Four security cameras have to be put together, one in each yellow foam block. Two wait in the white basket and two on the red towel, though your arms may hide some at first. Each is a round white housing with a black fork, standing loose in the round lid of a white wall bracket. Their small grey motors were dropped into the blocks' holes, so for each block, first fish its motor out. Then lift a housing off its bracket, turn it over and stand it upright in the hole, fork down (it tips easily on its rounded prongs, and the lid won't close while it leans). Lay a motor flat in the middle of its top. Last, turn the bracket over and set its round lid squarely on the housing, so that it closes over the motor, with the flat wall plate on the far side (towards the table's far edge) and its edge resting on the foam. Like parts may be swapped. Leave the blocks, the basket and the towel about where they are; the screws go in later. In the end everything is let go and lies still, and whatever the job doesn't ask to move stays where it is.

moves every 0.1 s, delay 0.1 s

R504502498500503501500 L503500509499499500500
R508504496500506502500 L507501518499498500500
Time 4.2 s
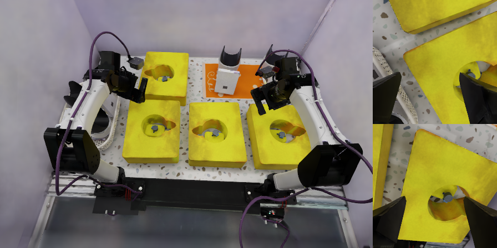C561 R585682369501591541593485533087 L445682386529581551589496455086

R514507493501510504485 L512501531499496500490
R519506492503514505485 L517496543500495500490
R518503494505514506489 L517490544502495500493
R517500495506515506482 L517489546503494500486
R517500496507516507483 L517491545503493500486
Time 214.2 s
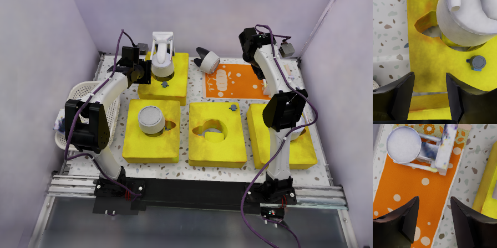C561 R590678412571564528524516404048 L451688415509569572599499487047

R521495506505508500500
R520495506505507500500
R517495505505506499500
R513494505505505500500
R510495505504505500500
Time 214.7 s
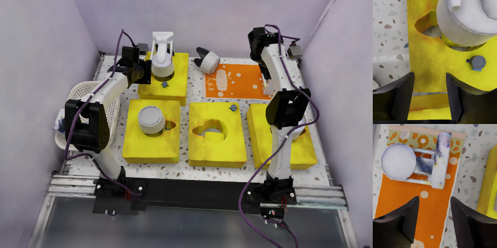C561 R598680413573564523515517403048 L451688415509569572599499487047

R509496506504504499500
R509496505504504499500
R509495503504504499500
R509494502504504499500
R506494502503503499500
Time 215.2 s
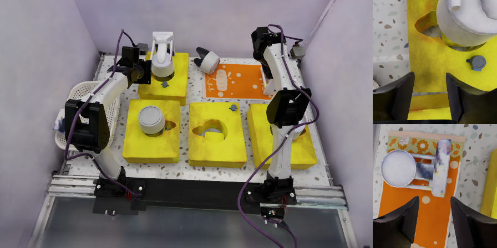C561 R602681414574564521511518402048 L451688415509569572599499487047

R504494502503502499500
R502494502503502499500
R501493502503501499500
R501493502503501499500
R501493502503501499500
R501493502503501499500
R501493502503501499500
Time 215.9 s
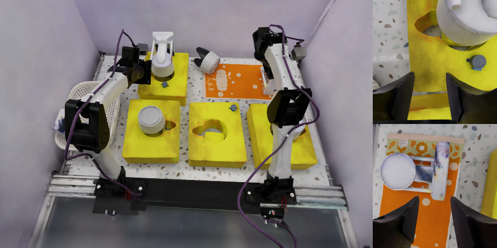C561 R603681414574564520510519402048 L451688415509569572599499487047

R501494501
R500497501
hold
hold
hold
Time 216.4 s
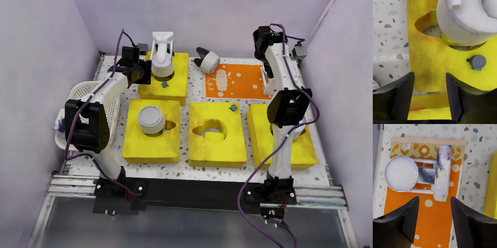C561 R603679415575563521509521403048 L451688415509569572599499487047

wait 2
R500501499499501500500 L510499500502497500500
R500501499498502500500 L519499500504495500500
R502504499498503500500 L533498500507491499500
R503510496496503500500 L544494503512488498500
R504512494495502500500 L534489506513488498500
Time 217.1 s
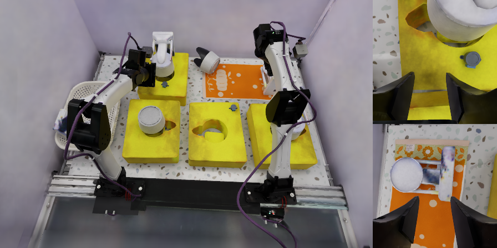C561 R603678416575563521507523403048 L457691412507570572599501489047

R504511495497502500500 L532487509515485498500
R505510496 L530486511516482497500
R505510497 L523487511514484497500
R509516497497503500500 L518500512511488497500
R513517500498505500500 L508513514507490498500
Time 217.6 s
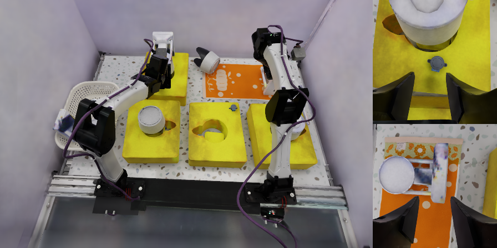C561 R604682414575563517506519402048 L471688411500560580600501499047

R513519500498506500500 L501522516505491498500
R512521500497505500500 L500526515504493499500
R510522501497504500500 L499521514504495498500
R509519501497503500500 L500515514504496498500
R508514500498503500500 L500507513505496497500
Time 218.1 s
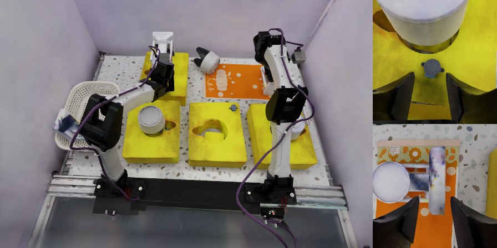C561 R607688415576564512501517401048 L472697413495559581600502504047

R509515501 L501502511505497498500
R508514501 L500501509504497498500
R508513501 L500500507503497498500
R507514500 L499501507503497498500
R507513500 L499502506502497499500
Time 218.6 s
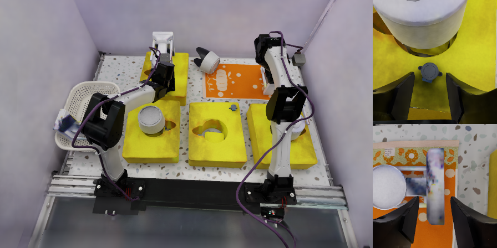C561 R609692415576564509499515401048 L473697415496557582600501504047

R506509501 L499502506502497499500
R507509501 L499501504
R506505500 L499499503
R505502499 L499497502
R504499498 L500496501
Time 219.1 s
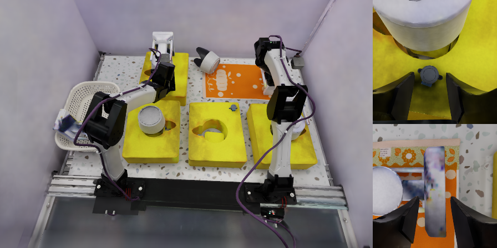C561 R610697415577564508498515401048 L473699416494556582600500507047

R503498498 L500497501
R503498497 L500498500
R503497496 L500498500
R503496497 L500498500
R502493498 L500498500
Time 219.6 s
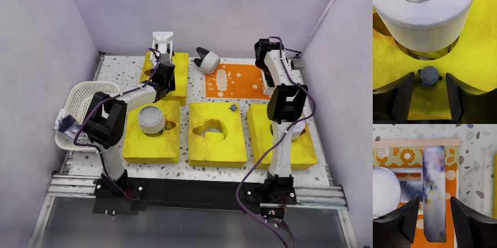C561 R611699415577564507498514401048 L473699416494556583600500507047

R500490500 L500498500
R499491500 L500498500
R499494500 L501498500
L500498500
R499503500 L500498500
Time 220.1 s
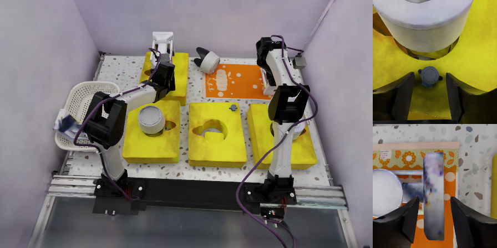C561 R612696415577564509499515401048 L473699416494556583600500507047

R499504500 L500498500
R499504500 L501498500
R499504500500500500460 L500498500500500500460
R499503500500500500460 L501498500500500500460
R499503500500500500464 L500498500500500500465
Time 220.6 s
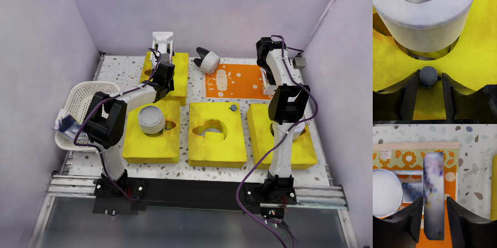C561 R612696415577564509499515401030 L473699416494556583600500507033

R499500501501500501477 L500498500500500500469
R499500501501500501477 L500498500500500500469
R499500501501500501477 L500498500500500500469
hold
hold
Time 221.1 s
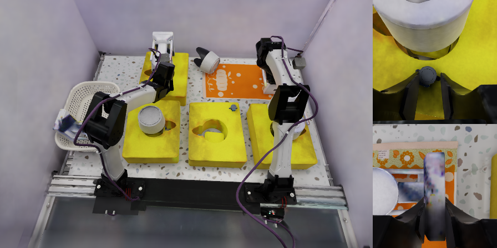C561 R612697415577564508499514401024 L473699416494556583600500507031

R499490501502499500490 L501488501
R499480501503497500490 L500479501
R499463502505495500490 L501463498
R499447502507493500490 L501451495501501499490
R499436502509491499490 L500444476502503499490
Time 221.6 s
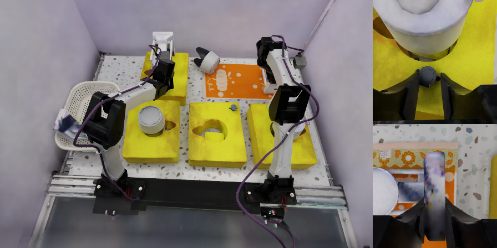C561 R612694414577564510501515401024 L473694416494557582600500507031

R499430504510491499490 L500444459502506499490
R499440505509492499490 L499456449501507500490
R500453505507494499490 L501473447499508501490
R500468502503495499490 L503492448496509503490
R500479501502496500490 L503511462493508504490
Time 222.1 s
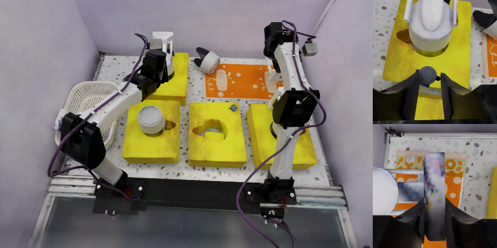C561 R611675416576561523509524403024 L471669405499549587600495504031

R500484500502497500490 L502509464494508504490
R500488500 L502501463495509504490
R500489500 L502494457497510503490
R500489501 L503494465498509503490
R500490501 L501499463497510503490
